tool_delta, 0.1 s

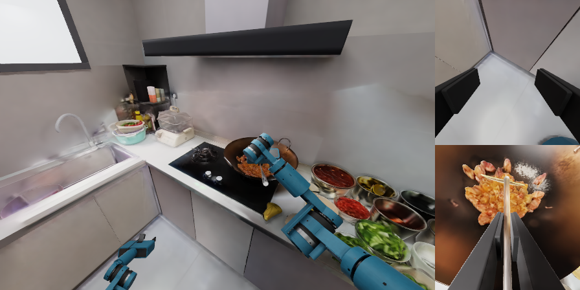R 236 490 652, 19 79 58, 98 -13 -13, 7. L -404 919 474, 1 67 74, 100 -3 1, 72. Base. Camera 701, 0 50 87, 100 -1 0

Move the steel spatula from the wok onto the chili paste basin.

R508510504502502501493 L500500500500500500500 B500500501
